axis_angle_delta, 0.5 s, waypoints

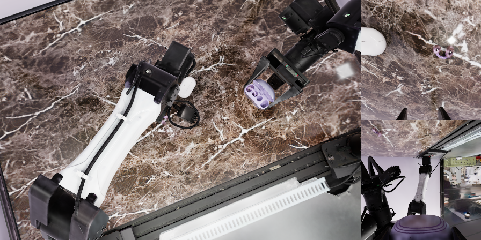R 213 -135 193, -32 89 -34, -94 -33 3, 65. L 312 84 89, 19 7 -98, -68 73 -8, 34. Camera 126 91 766, 17 -7 -98, -37 -93 0

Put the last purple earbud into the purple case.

right position: 0.0 0.0 0.0; gripper: 6.0
left position: -0.7 1.6 -2.3; rotation: 0.96 -0.08 -0.28 8.3; gripper: 3.3
